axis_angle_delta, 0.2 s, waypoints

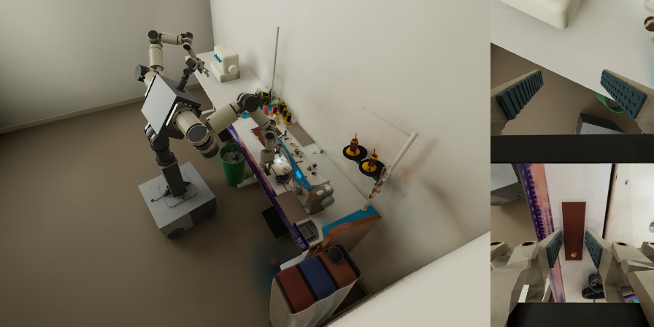R 529 -536 19, 0 0 -100, 97 -24 0, 33. L 639 471 208, 41 11 -91, 26 -97 0, 76. Base. Head -46 47. Camera -161 -1273 1254, 37 53 -76, 82 -57 0

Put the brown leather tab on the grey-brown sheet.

right position: 0.0 0.0 -0.2; rotation: 0.19 -0.22 0.96 0.1; gripper: 3.3
left position: 0.0 0.0 0.0
base: 0.0 0.0 0.0
head: 0.1 0.0
